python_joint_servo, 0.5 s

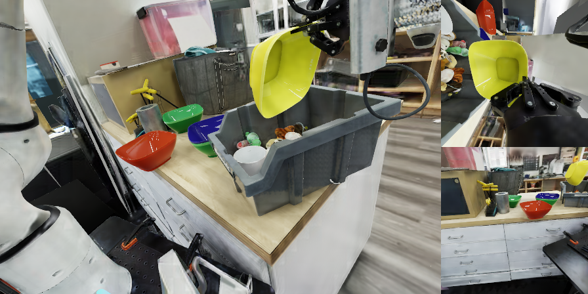R joints -46 31 -21 -88 76 56 -39, 471 -327 340, 44 89 -8, 1 8 100, 3. Camera -20 -419 357, 72 52 -46, 47 -85 -22
arm.servo_j([-0.794, 0.534, -0.363, -1.530, 1.329, 0.969, -0.684])
arm.gripper.move(0.003)

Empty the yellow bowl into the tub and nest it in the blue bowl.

arm.servo_j([-0.809, 0.550, -0.350, -1.513, 1.327, 0.958, -0.660])
arm.gripper.move(0.000)
